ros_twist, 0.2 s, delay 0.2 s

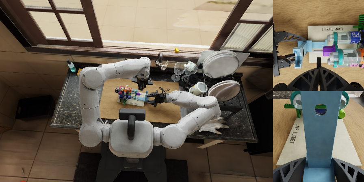R 371 -94 39, 10 90 -43, 99 -12 0, 36. L 377 -44 212, 0 0 -100, 13 99 0, 6. Camera -178 -25 1209, 47 2 -88, 6 -100 1

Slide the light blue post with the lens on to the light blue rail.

right_twist: {linear: {x: -0.002, y: 0.002, z: 0.005}, angular: {x: 0.01, y: -0.01, z: 0.02}}
right_gripper: {position: 0.000}
left_twist: {linear: {x: 0.000, y: 0.000, z: 0.000}, angular: {x: 0.00, y: 0.00, z: 0.00}}
left_gripper: {position: 0.000}
